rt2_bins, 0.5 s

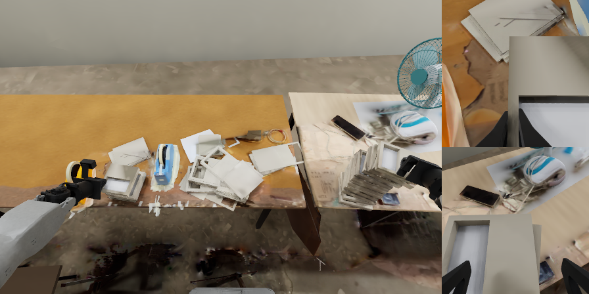R 485 -545 300, 73 -38 -56, -46 -89 -1, 85. L 520 526 103, 64 -11 -76, -16 -99 0, 9. Base. Head 0 56. Camera 159 61 887, 56 0 -83, 0 -100 0

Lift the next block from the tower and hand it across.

0 131 126 120 129 132 129 10 128 125 123 128 127 127 255 128 128 128 128 128
